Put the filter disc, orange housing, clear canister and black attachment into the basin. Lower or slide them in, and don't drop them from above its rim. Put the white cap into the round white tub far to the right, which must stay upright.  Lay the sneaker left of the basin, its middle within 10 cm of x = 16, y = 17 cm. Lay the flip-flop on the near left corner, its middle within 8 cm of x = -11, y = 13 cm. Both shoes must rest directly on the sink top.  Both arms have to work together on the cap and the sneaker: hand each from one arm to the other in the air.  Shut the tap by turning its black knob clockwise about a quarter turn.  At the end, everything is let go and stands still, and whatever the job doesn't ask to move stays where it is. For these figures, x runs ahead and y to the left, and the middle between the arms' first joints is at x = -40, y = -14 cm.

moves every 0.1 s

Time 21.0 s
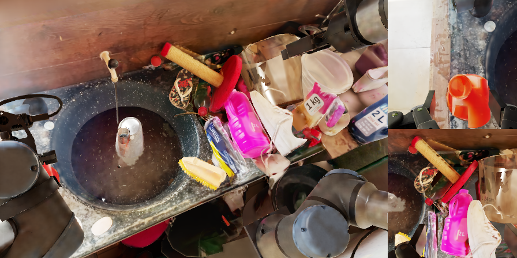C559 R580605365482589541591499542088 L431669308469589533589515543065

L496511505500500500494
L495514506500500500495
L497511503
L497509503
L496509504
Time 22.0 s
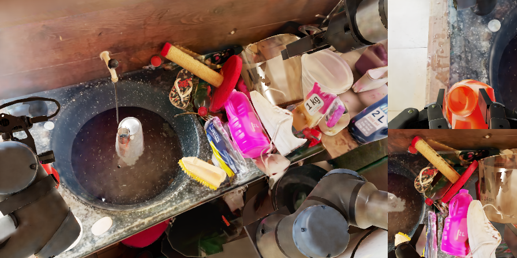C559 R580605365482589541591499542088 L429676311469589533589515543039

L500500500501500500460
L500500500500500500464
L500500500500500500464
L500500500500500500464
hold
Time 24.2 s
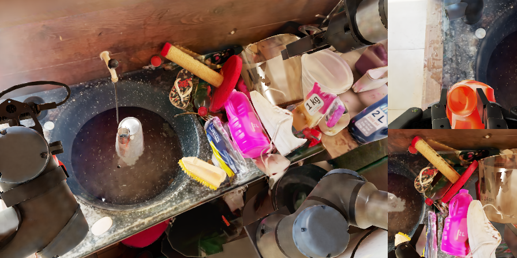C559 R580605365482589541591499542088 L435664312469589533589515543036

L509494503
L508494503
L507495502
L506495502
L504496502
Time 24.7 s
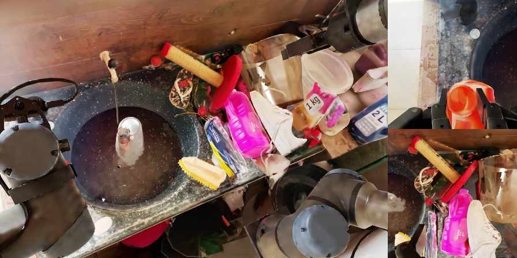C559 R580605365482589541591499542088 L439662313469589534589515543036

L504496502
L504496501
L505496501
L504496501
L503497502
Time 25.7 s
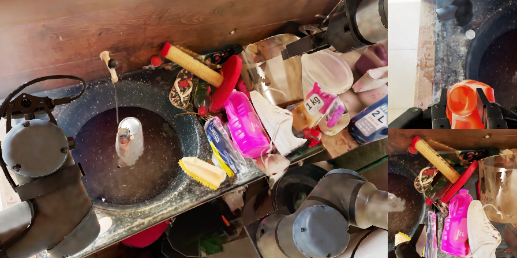C559 R580605365482589541591499542088 L442661313469589534589515543036

L502498501
L503497501
L503498501
L503497501
L502498501
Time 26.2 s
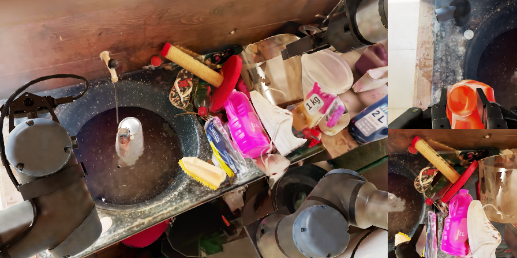C559 R580605365482589541591499542088 L443660314469589534589515543036

L502497501
L502498501
L501498501
hold
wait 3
L506504505
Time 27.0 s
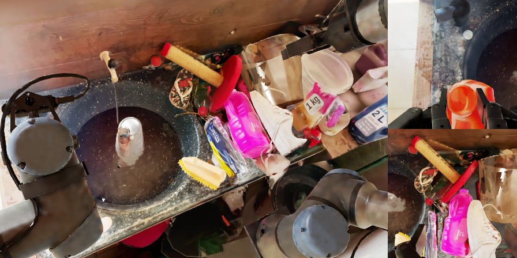C559 R580605365482589541591499542088 L444660314469589534589515543036

L521520517499500496490
L544542531498500491490
L566564538496500486490
L584579536495500486490
L592586526493500486490
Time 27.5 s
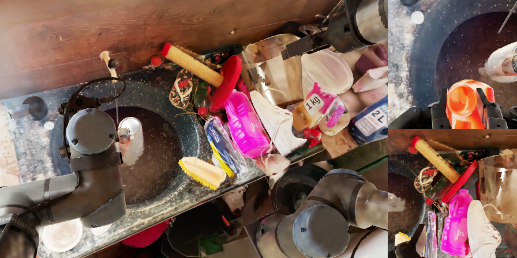C559 R580605365482589541591499542088 L469683327483594529590503543036

L591584513492499488490
L576571502493499491490
L551548497495499495490
L523522497498500498490
L506505499
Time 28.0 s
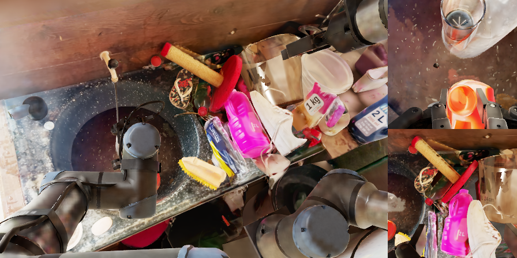C559 R580605365482589541591499542088 L495707329493597522590497544036

hold
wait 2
L500506501
L500512502
L501517504
L501511503
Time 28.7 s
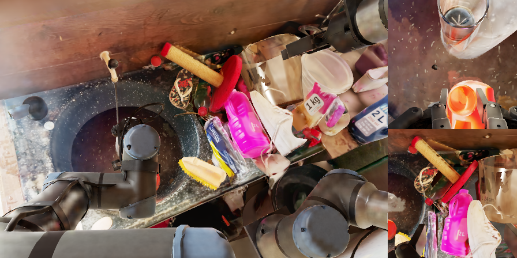C559 R580605365482589541591499542088 L495711330493597522590497543036

L501507503
L500505502
L500506503
L500506502
L500506502
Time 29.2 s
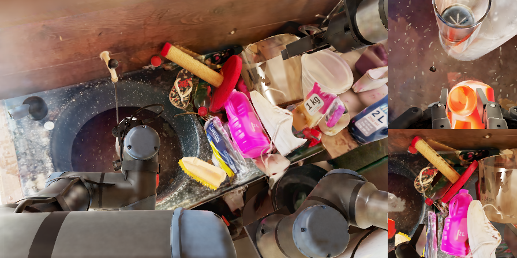C559 R580605365482589541591499542088 L495713331493597522590497543036

L500506502
L500504502500500500526
L500502501500500500526
L500501500500500500526
L500500500500500500519
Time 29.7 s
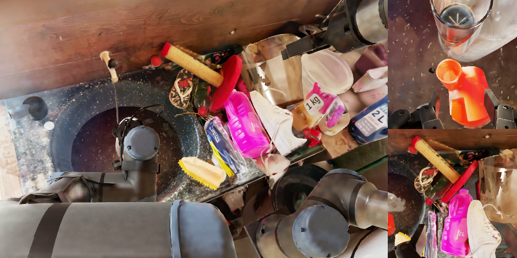C559 R580605365482589541591499542088 L495714331493597522590496543058

L500501500500500500506
hold
hold
hold
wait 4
L500494499
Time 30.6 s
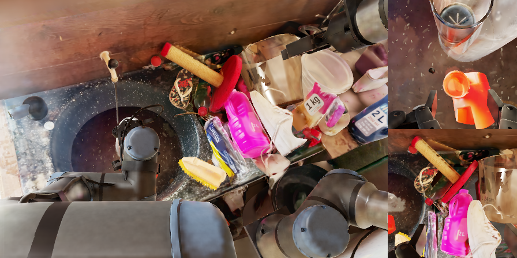C559 R580605365482589541591499542088 L495715331493597522590496543062

L500488498
L500483498
L499486499
L497486499
L495486499
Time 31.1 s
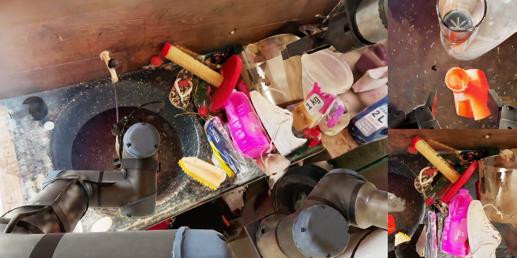C559 R580605365482589541591499542088 L494709330493597521590497543062

L494483498
L495487498
L494488497
L492489497
L490486496
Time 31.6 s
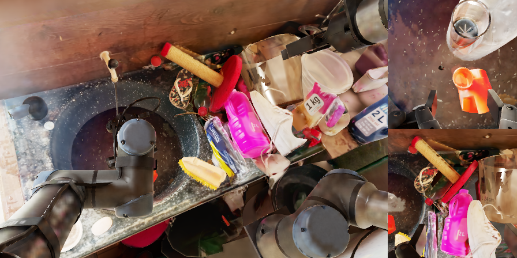C559 R580605365482589541591499542088 L492703329493597522590497543062

L492489497
L492489497
L491489497
L489487496
L492490497
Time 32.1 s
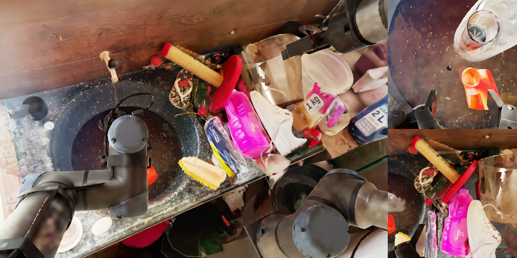C559 R580605365482589541591499542088 L488698327493597522590497543062

L492490497
L491489496
L489487496
L492490496
L496494498
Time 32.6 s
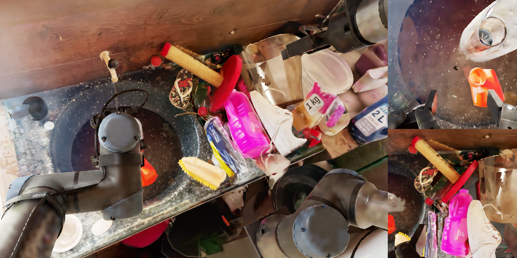C559 R580605365482589541591499542088 L484694326493597522590497543062

L498498499
L499499500
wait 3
L496499504501497499500
L485497514503490498500
L469494527506480496500
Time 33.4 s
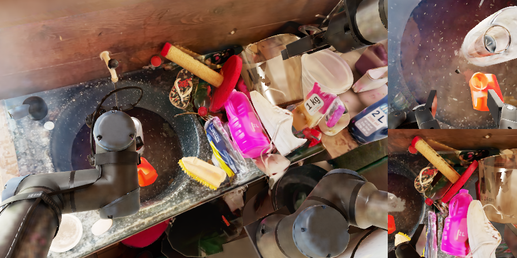C559 R580605365482589541591499542088 L481693328493597523586494550062

L451491538509470494500
L435490545512463492500
L421488547514458491500
L410487544516456490500
L404486538517456489500
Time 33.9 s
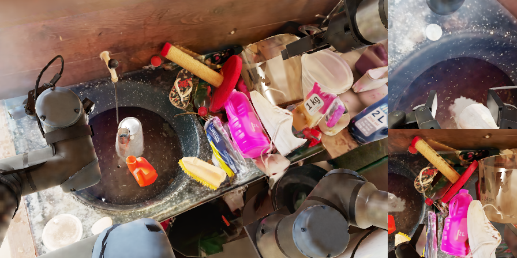C559 R580605365482589541591499542088 L448688348487592537540470587062

L403487530517458489500
L407488522516462490500
L418489514514467491500
L435492508511475493500
L459495504507484496500
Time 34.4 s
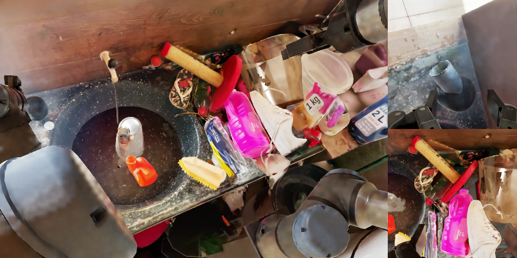C559 R580605365482589541591499542088 L411683356477585548488449585062

L482498502503493499500
L496499501
hold
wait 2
L500502501497495496500
L500504500494489492500
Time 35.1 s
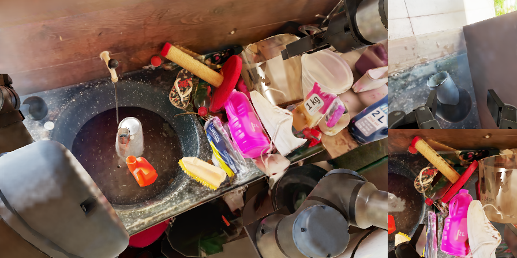C559 R580605365482589541591499542088 L408683356476586546480450584062

L500506500492484489500
L501506499493484489500
L501506500493484490500
L501506499493484490500
L501506500492484490500
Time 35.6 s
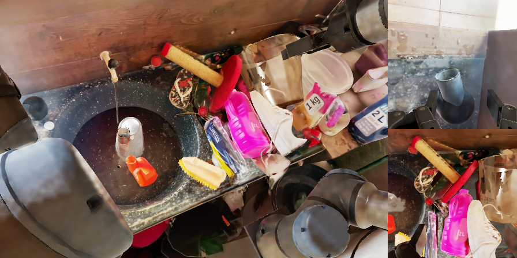C559 R580605365482589541591499542088 L408685356482594530451465580062

L501506499492484489500
L501506500492484489500
L501507499493484489500
L500510500494487491500
L500513501495490493500
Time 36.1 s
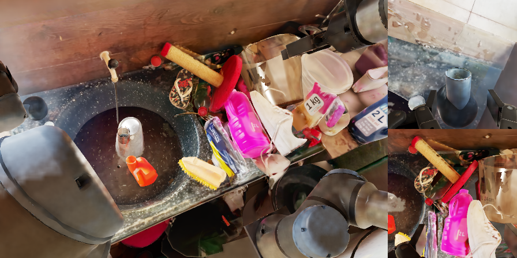C559 R580605365482589541591499542088 L409688356492598516430483569062

L499516502497494496500
L499517502499497498500
L499513501
L500511500
L499509500
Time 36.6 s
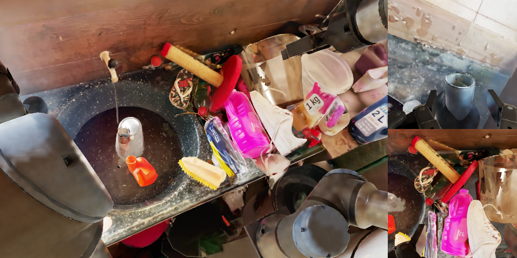C559 R580605365482589541591499542088 L408694357494599514427486567062

L500508500500500500460
L500504499500500500460
L500502499500500500460
L500501499499500500460
L500501499499500500464
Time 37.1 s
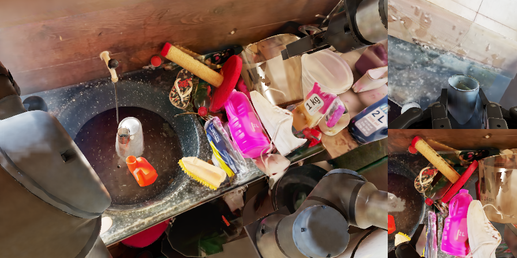C559 R580605365482589541591499542088 L408695357494599514427486567036

L500501499499500500464
L501501500500500500464
hold
hold
hold
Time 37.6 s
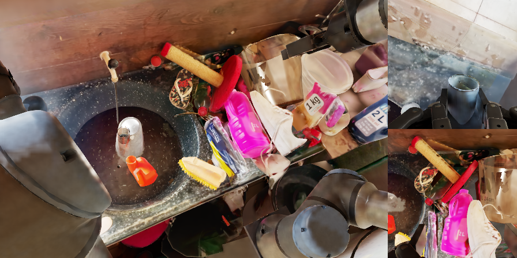C559 R580605365482589541591499542088 L408695357493599514427486567036

hold
L502495499
L502489499
L503483499
L501483501
L505485500
L508487499
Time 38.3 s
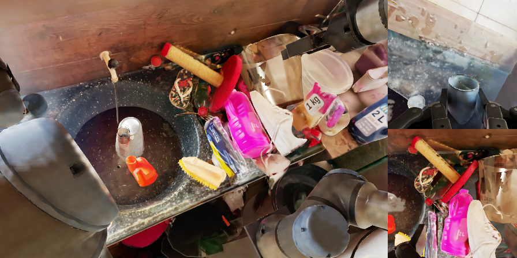C559 R580605365482589541591499542088 L410691356494599513427487567036

L512486498
L510489498
L511491498
L512493497
L515492497
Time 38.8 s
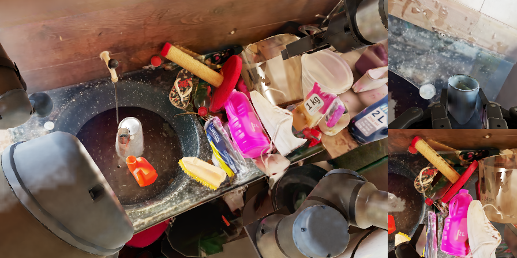C559 R580605365482589541591499542088 L416687355494599513427486567036

L513493497
L513494498
L513494497
L514493497
L513494497
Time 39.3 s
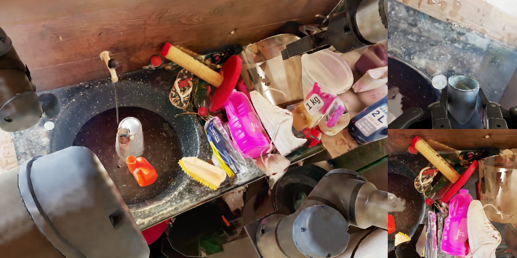C559 R580605365482589541591499542088 L422684354494599513427486567036

L512495498
L511495498
L510495498
L509495498
L508495498
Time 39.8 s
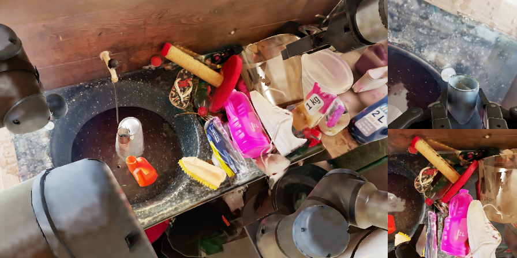C559 R580605365482589541591499542088 L426683353494599513427486567036

L507495498
L505496499
L505497499
L504497499
L505497499
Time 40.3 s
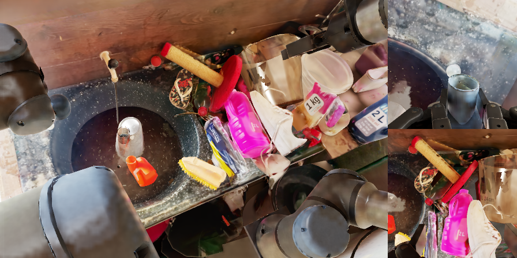C559 R580605365482589541591499542088 L429682352494599513427486567036

L504497499
L504497499
L503497499
L503497500
L503497500
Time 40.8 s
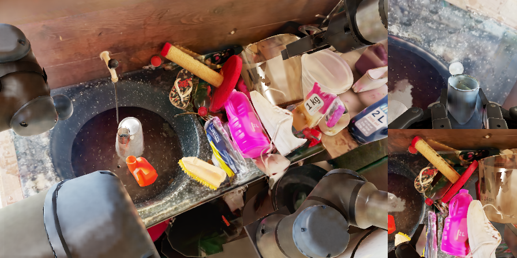C559 R580605365482589541591499542088 L431682352494599513427486567036

L503497500
L503497499
L503497499
L502497499
L502497500
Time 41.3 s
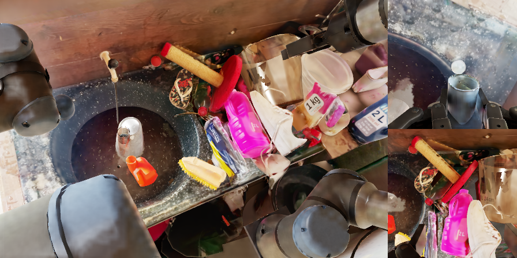C559 R580605365482589541591499542088 L432681352494599513427486567035

L502497499
L503497499
L503498499
L503498500
L502498500
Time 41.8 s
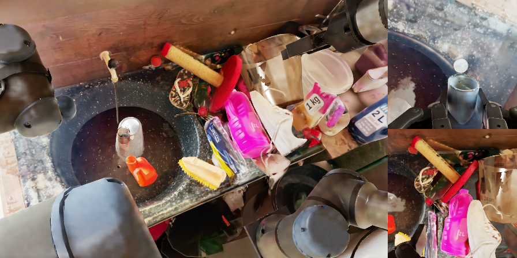C559 R580605365482589541591499542088 L433681351494599513427486567035

L500497500
L500498500
L500498500
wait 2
L501502501500502500490
L504510505500507501490
L509522510500515502490
L514535513500522504490
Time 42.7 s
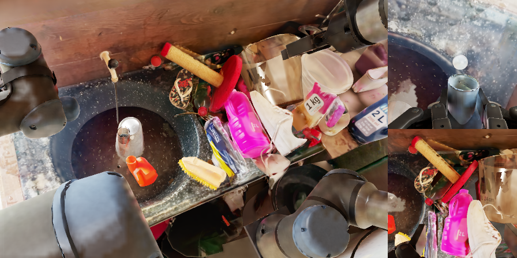C559 R580605365482589541591499542088 L435685353493599515435485575035

L518544514500527505490
L522550514499531506490
L525552513499533506490
L526553511499534507490
L527551507499533507490
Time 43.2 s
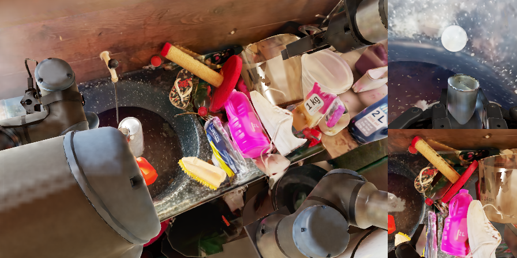C559 R580605365482589541591499542088 L445707359492598518481481596035

L526547504499531506490
L523540502499526505490
L518531501500520504490
L512520500500512503490
L505509499500506501490
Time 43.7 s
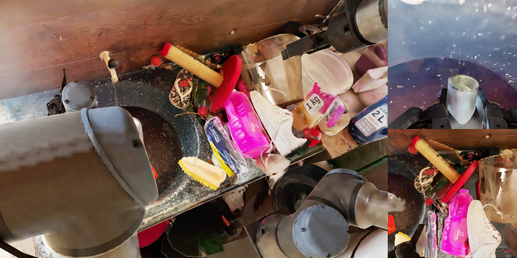C559 R580605365482589541591499542088 L454721360491598520515481597035

L501503500
hold
hold
hold
L499507500
L499513500
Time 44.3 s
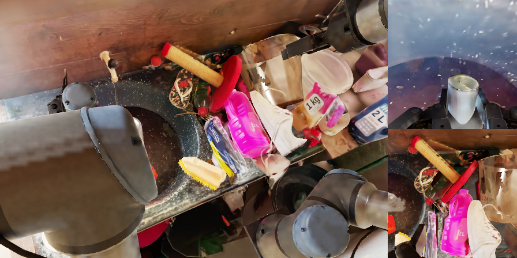C559 R580605365482589541591499542088 L454723360491598520516481597035

L500515500
L500511500
L500508500
L500506500
L500506500
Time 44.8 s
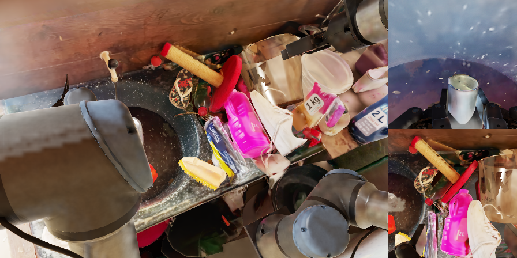C559 R580605365482589541591499542088 L454727360491598520516481597035

L500505500
L500506500
L500503500500500500516
L500502500500500500516
L500500500500500500516
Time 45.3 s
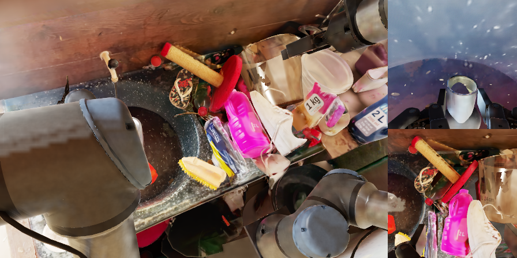C559 R580605365482589541591499542088 L454729360491598520516481597046

L500500501500500500511
hold
hold
hold
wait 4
L500494500
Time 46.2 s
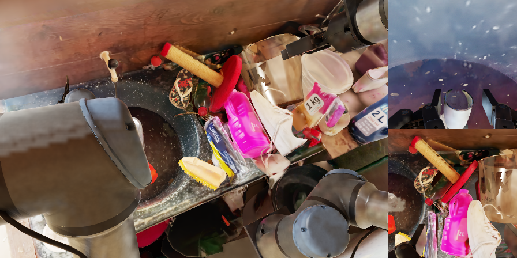C559 R580605365482589541591499542088 L454729360491598520516482597051

L500488500
L500482500
L500487500
L500487499
L500487499
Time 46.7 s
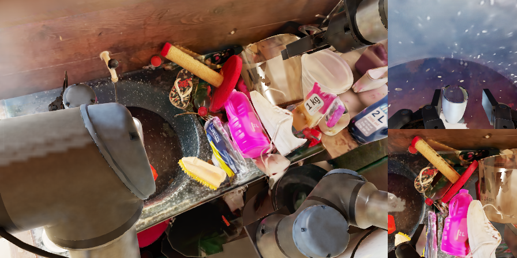C559 R580605365482589541591499542088 L454723360491598520516482597051

L500482499
L499488499
L499487499
L499487498
L499482498
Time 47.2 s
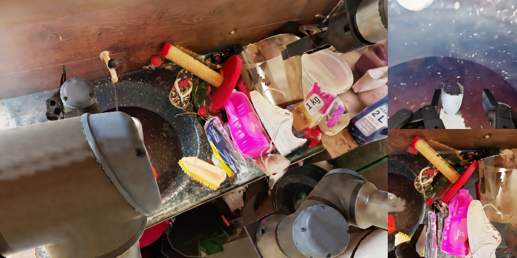C559 R580605365482589541591499542088 L454717360491598520516482597051

L499488498
L498488498
L498487498
L498482497
L499488498
